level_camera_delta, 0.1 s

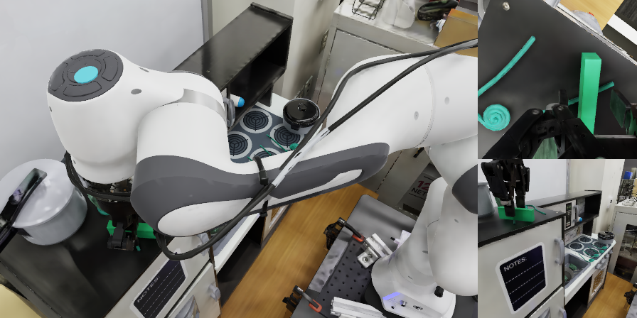R -176 565 267, -10 100 3, -6 2 -100, 48. Camera 964, 0 81 59, 100 0 0

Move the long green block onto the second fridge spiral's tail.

R497500499499498502499
